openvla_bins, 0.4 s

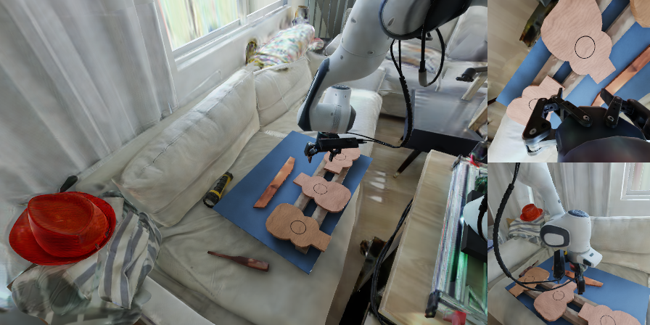R 338 -3 993, 3 75 66, -100 6 -2, 89. Camera 856, -7 -73 -68

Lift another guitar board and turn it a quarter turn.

105 137 121 124 87 91 255
